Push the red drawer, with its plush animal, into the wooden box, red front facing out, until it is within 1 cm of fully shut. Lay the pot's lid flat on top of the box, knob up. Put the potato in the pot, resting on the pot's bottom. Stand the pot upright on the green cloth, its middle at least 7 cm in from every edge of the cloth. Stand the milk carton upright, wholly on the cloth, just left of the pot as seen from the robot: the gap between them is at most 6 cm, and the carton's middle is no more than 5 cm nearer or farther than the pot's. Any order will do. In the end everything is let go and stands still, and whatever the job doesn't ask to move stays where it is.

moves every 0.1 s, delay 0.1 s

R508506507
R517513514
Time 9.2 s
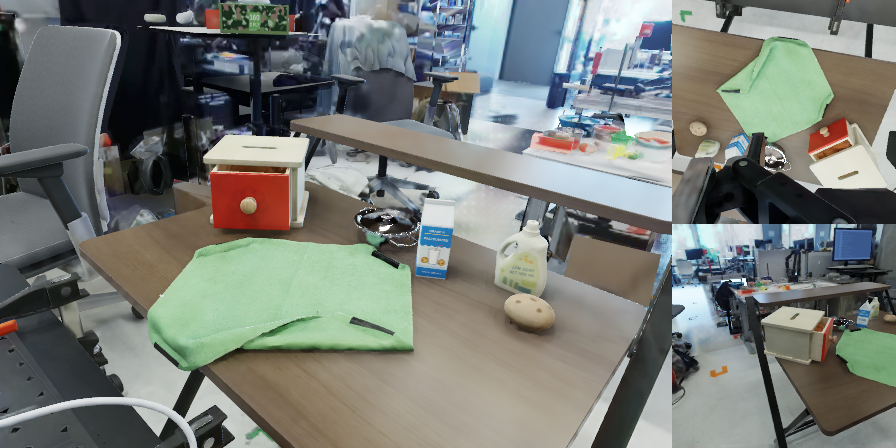C524 R442469358522597503420517557089e374402248

R533527525501500501494
R547540533501500502494
R558550538501500503490
R563556541500499503495
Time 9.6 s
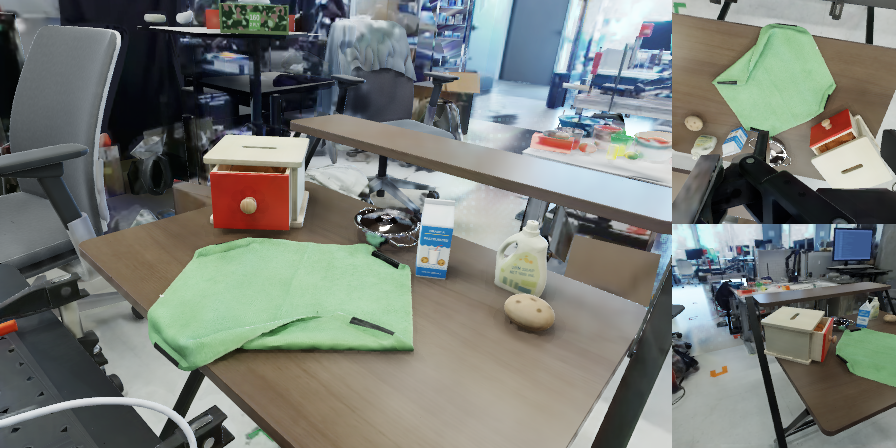C524 R452477364521598505420514559082e380399256

R565557543500499503491
R565555546501499503500
R566553548501498503491
R566552549501498503495
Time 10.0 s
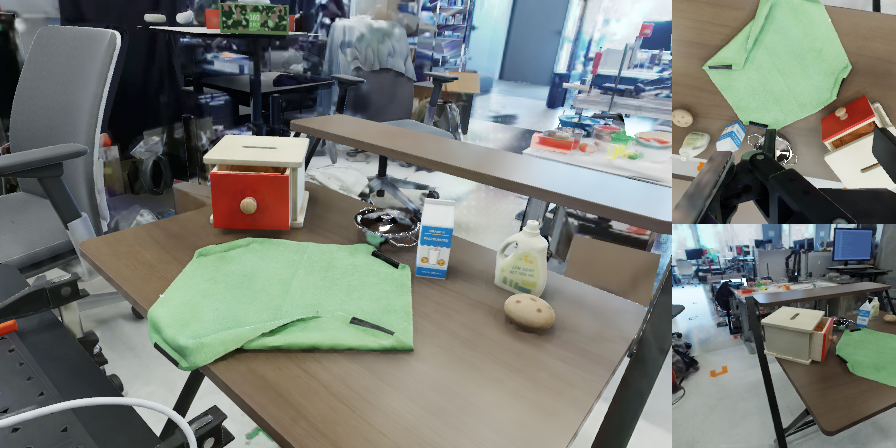C524 R467493373519598507420512559073e393396271

R567552550501498503492
R568553550502498503500
R568554551502499503491
R569554551502499502495
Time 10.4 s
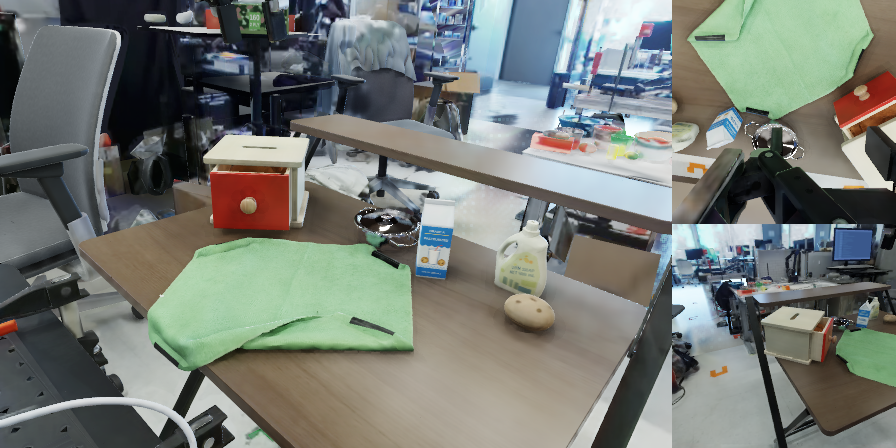C524 R484508385516598509420508559064e412399287

R569554551502498502491
R569555551502498502500
R569555551502498502491
R570555550502498501495
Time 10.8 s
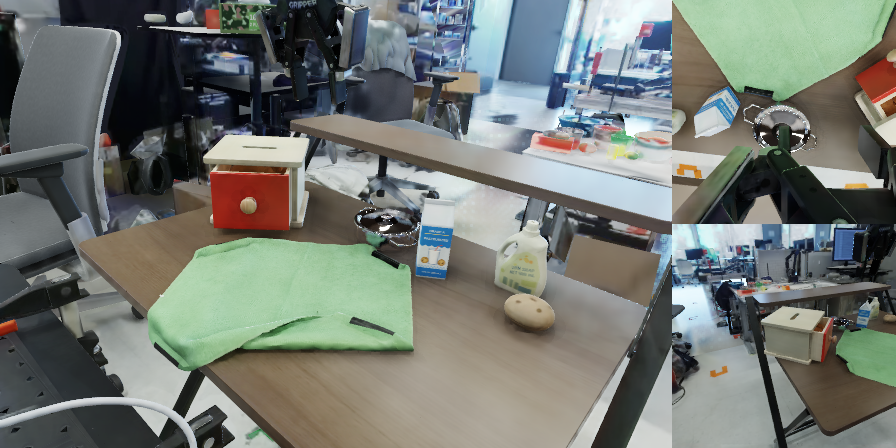C524 R501524396513599511419504559055e430409302

R566555548502499501492
R563555546
R555555540502499500500
R548554536502498500500
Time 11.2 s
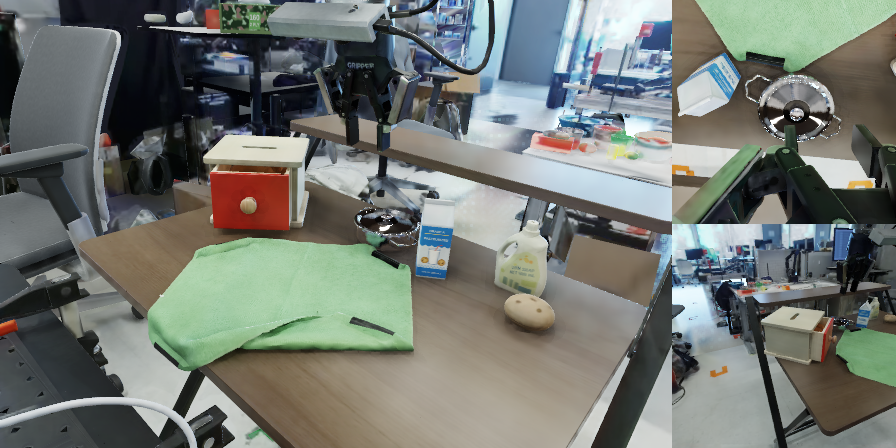C524 R517540407510599512420501559046e444425313

R535548525
R525541517501498500500
R517525512
R513511510
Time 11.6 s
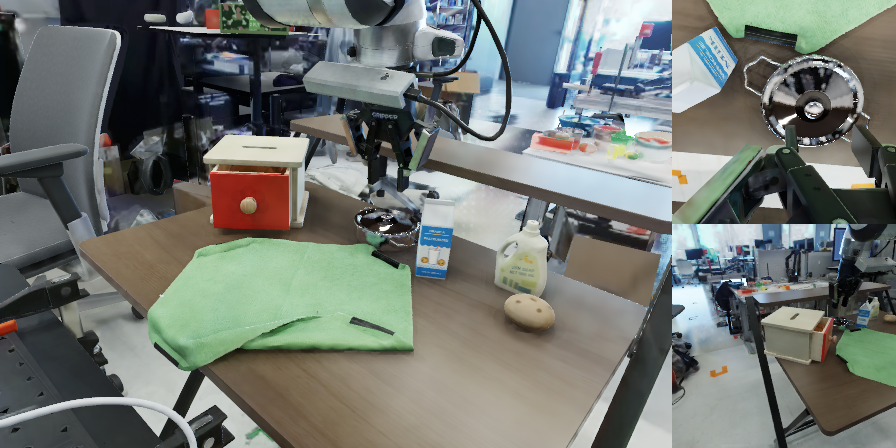C524 R524556412508599513419499559046e452439319

R511501508
R510497507
R507497505
R504500502
